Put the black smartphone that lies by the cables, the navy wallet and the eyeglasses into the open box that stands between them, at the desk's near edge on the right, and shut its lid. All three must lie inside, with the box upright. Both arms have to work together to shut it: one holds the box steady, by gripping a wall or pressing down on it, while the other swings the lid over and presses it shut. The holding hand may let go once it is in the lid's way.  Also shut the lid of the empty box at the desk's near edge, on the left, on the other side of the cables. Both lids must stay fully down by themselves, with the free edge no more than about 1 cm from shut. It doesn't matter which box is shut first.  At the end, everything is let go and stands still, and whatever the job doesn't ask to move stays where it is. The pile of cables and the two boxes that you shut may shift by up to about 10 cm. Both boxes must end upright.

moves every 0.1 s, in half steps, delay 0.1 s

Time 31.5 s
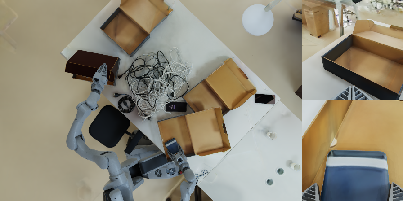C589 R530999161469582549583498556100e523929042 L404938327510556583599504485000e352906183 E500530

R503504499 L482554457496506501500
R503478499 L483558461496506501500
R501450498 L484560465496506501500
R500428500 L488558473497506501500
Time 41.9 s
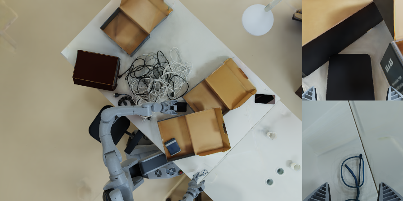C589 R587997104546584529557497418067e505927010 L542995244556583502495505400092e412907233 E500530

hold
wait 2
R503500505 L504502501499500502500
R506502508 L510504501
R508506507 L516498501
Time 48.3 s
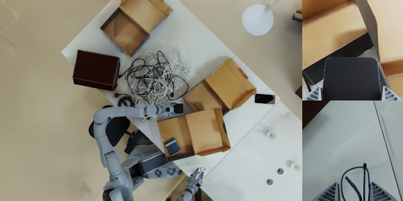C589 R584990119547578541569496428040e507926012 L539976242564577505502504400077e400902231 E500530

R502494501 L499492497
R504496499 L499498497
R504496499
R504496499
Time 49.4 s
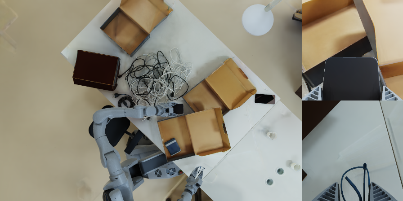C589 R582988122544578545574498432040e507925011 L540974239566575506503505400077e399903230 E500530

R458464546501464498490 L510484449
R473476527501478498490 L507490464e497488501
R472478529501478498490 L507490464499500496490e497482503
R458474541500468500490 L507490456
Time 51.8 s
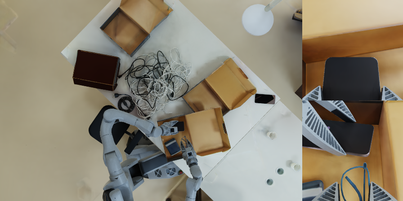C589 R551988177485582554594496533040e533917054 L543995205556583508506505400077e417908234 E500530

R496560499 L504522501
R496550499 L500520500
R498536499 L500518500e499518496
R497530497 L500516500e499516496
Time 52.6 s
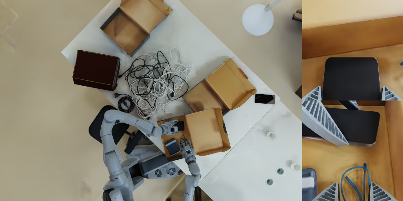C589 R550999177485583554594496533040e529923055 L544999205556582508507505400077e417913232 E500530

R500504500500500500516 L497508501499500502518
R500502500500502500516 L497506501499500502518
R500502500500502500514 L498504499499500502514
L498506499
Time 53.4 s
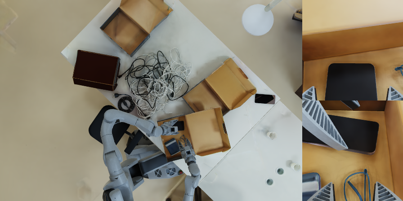C589 R549997177484583554595497532054e530921055 L544995205556582508507504400092e417910233 E500530

R504412499 L495422496501502490500
R504412499 L496424499502502488500
R504446499 L488468490e477502495
R504482501 L490500491e493510496
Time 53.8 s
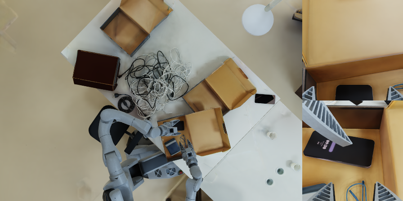C589 R550981177485583554595496532054e533915055 L545978206563577509507505400092e412905233 E500530

L495504494
L499502496
hold
hold
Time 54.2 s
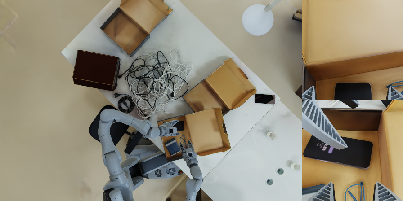C589 R550980177485583554595496532054e534914054 L544978205562578508507505400092e410907233 E500530

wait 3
R507496477511506504460 L474500511498496499460
R516494457522512505460 L449500522499492497460
R526504437525518506464 L428516521499490502467
R524508430525518508489 L421520517497490501491
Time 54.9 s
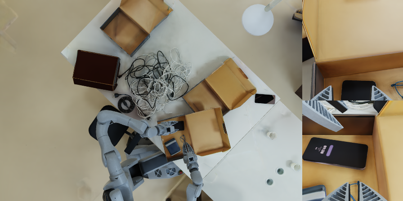C589 R552977173487576564596495527005e530917044 L539976209564576511511505401046e403909230 E500530

R527512427525520506500 L424514522498490499500
R529512427527520506500 L422518522497490501500e416502459
R529514427525520506500 L426518523499488502500e421492458
R535516429524520503500 L426522523499488502500
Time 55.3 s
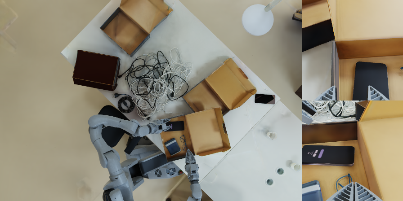C589 R559976161494561579599495512000e519923023 L525977214564575515518505402039e387913222 E500530

R536516434524520503500 L447536517498492499500
R539518435522520503500 L462554513
R546522441521518500500 L480554504e478496483
R552524447519518500500e457524482 L493544502e492494498
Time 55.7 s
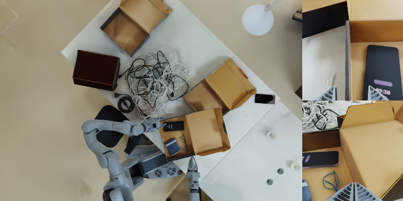C589 R566977149504547588600495498000e507924011 L516984218564575518522504403039e377916213 E500530

R557528459515516500500e470532501 L497536503
R549538469512512502500 L500526506
R557534484511508499500 L500518506
R563532494509506499500 L500514506
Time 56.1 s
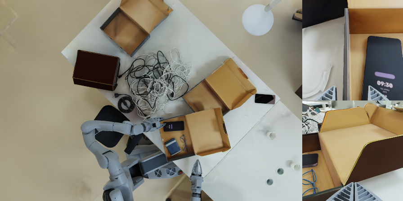C589 R579982142513537592599496487000e503930011 L516990217563576517522504403039e376915213 E500530

R561532507 L501512504
R558532514 L500508506
R559530520 L500504506500498500466
R559528525 L500502506500498500466
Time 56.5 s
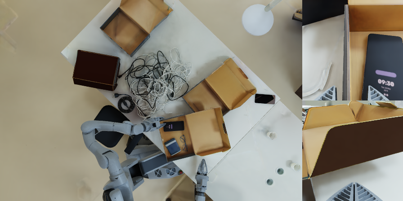C589 R591989142515535592599496485000e507936023 L516992218563576517522504403029e376915213 E500530

R550524541 L501502503500498500487
R542520553
R527514567
R517510572
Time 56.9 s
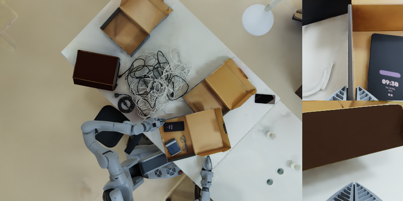C589 R601994150516535592599496485000e513939040 L516992218563576518523504403010e376916213 E500530

R510508574
R508506576
R504476554500496500500
R501446532500494500500
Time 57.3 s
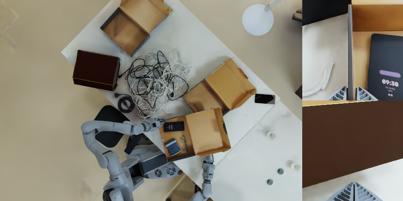C589 R604995163515534593599496485000e517939053 L516992218563576518523504403010e376916213 E500530

R501432511498494499500
R501424503501494498500
R504450499e506492489
R499450497501496498500e504492487
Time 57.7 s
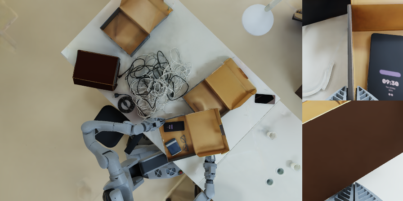C589 R604983166512535593599496489000e520935049 L516992218563576518524504403010e376916213 E500530

R479448500497492501500
R480446498498492499500
R477438495498492499500
R471432493498492499500
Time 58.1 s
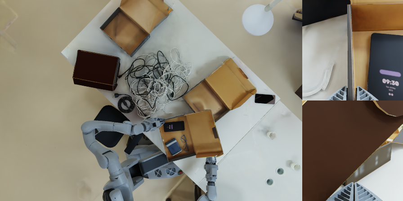C589 R601973166508536593600496493000e521933045 L516992218563575519524504403010e376916213 E500530

R475438494498492499500
R468446490494492498500
R457444489492492500500
R462450488492494500500
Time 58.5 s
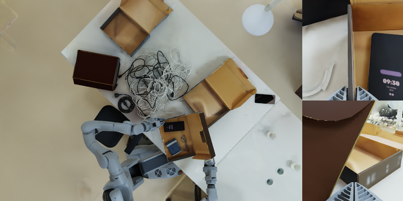C589 R594962165502539592600496500000e522928038 L516992218563575519524504403010e376916213 E500530

R458458487492494500500
R448460486492494500500
R462470488494496498500
R458478487492496498500
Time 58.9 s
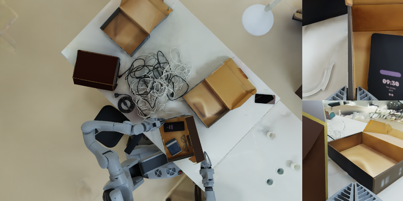C589 R584954163498544590600497504000e523924030 L516992218563575518523504403010e376916213 E500530

R444476484490494499500
R462482488494496498500e495494484
R464488489494496498500e492498485
R440502485491494501500
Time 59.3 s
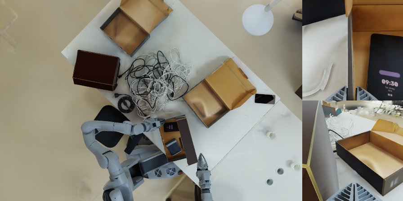C589 R576949160495548587600496508000e522921026 L516992218563576518523504403010e376916213 E500530

R436502484492494500500 L499500502502500501526
R447504483492494500500 L499500502500500500526
R454508486494496500500 L482474498500500500520
R464506489494496498500 L465448497503500499507
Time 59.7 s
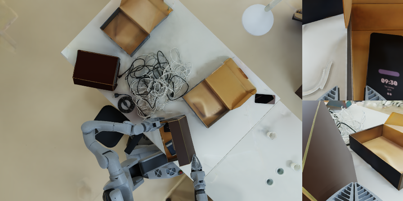C589 R564949158492553584599496512000e520919021 L515991218563576518523504403034e375915212 E500530

R469510490494496498500 L455448503501496498500
R473508492 L453454517501492496500
R481506494 L464468516501494496500
R479510493497498501500 L468478528501490496500
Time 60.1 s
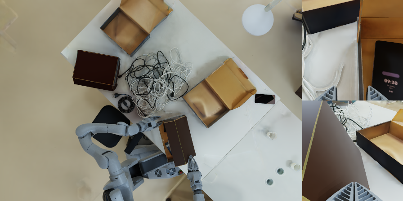C589 R558950156490555583599496515000e519918019 L508981220564574521526504404038e367911205 E500530

R475512492496498501500 L468478549504486493500
R469514490494498500500 L469474557505484491500
R468516490494496500500 L468474555503482490500
R463520491494496498500 L470476556504482489500
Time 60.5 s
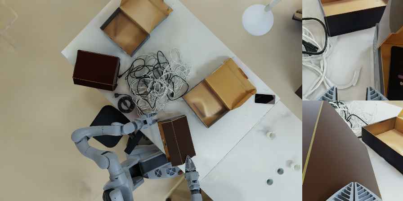C589 R552952155489558581599496516000e518918017 L502976229566570528535504407038e360910197 E500530

R457528489494496500500 L472476554504484489500
R450538486492494500500 L481484534502490494500
R446546485492494500500 L494494513
R446556485490494499500 L499498504
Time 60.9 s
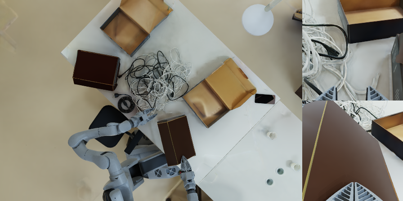C589 R544957153487561578598496520000e516918015 L498972238567566535544503410038e355909189 E500530

R448562486490494499500
R454562487490494499500
R456564488492494500500
R463566491492494500500e484526503 Le498488506
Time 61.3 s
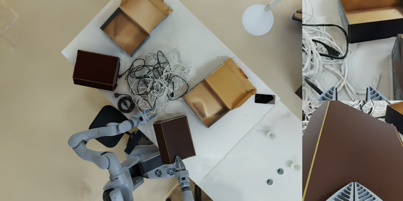C589 R534968151484567573597496525000e514920014 L497972238567566535544503410038e355908189 E500530

R466566494492494500500e485528508 Le498488506
R472554495494494500500
R476546497496496501500
R484534497497496501500
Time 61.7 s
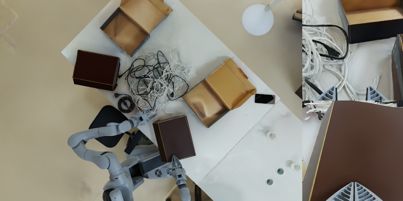C589 R529979149482570569596496528000e512924014 L497972238567566535544504410038e355907190 E500530

R490530499
R494522500498498499500
R492518498
R494514498
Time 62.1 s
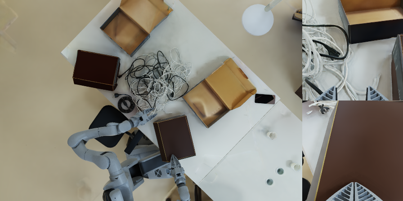C589 R527984149481571568595497530000e511925015 L497972238567566535544504410038e355907190 E500530

R496514499
R498510499
R498506499
R502484488498500499540
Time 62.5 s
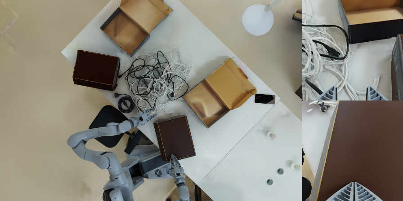C589 R527985149481571567595497530000e511925015 L497972238567566535544504410038e355907190 E500530

R505462478498500499540
R510446476500500500537 Le498490506
R510452476500500500516 Le498488506
R509460480499500497507
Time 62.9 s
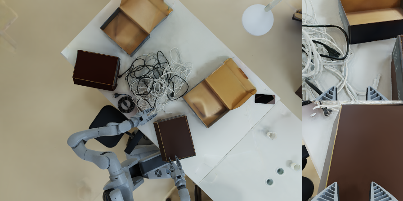C589 R527978146480571567595498530045e511922012 L498972238567566535544503410038e355906190 E500530

R507468483
R506472487
R506478489
R505480491e497500497
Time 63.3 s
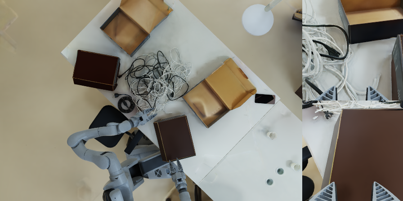C589 R528972143481572567595497530048e512918010 L497972238567566535544504410038e355906191 E500530

R504484493e496504499
R496494492
R498492493
R500488494
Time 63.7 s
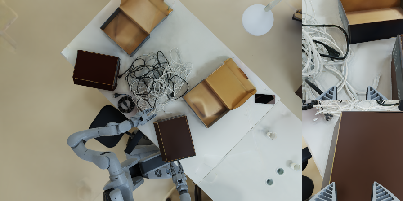C589 R529969142481572567595496530048e512917010 L497972238567566535544504410038e355906191 E500530

R500488494
R501492496
R501496498
hold
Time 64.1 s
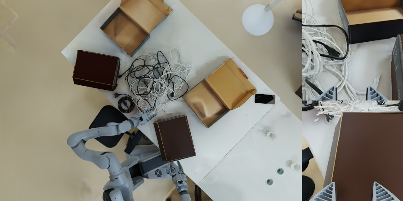C589 R529968141481572567595497530048e512917009 L497972238567566535544504410038e355906191 E500530

R503496499
R503496499
hold
hold
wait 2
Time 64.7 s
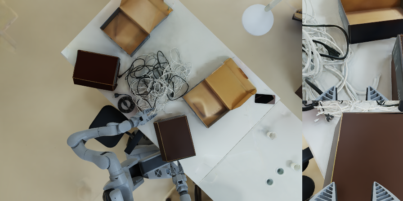C589 R529967141481572567595497530048e512916009 L497972238567566535544504410038e355906191 E500530

hold
hold
hold
hold
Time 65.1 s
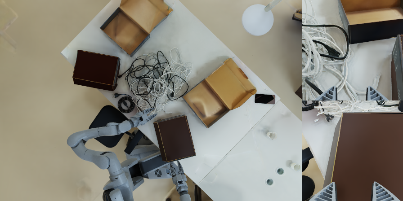C589 R529967141481572567595497530048e512916009 L497972238567566535544504410038e355906191 E500530

hold
hold
hold
hold
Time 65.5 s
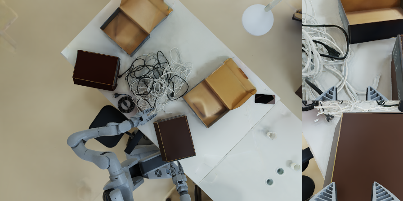C589 R529967141481572567595497530048e512916009 L497972238567566535544504410038e355906191 E500530

done
